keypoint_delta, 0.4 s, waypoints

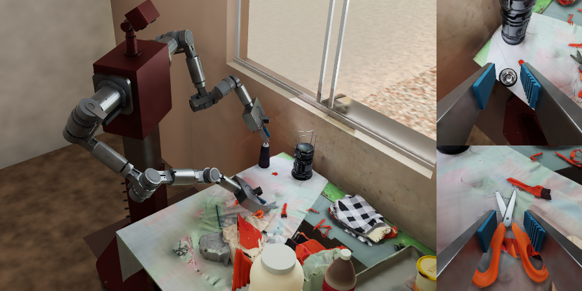R 186 1304 1475, 68 70 22, 30 0 -95, 38. L 210 1165 1767, 48 87 -12, -23 -1 -97, 33. Camera 1324, 0 56 83, 100 0 0

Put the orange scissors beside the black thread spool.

R500500501505500482494500517 L500500500501500505499500496
